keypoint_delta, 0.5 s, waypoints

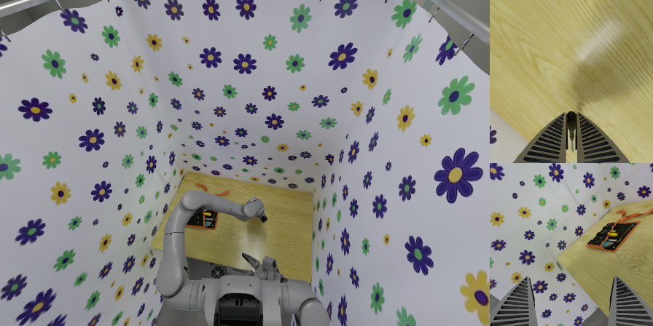R -50 1109 232, -86 30 42, 51 57 64, 119. L 60 1225 580, 4 91 40, -81 26 -53, 13. Camera 1293, -1 79 62, 100 1 0

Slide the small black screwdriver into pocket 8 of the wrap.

R500500500500500500500500500 L362512529460500478424504492
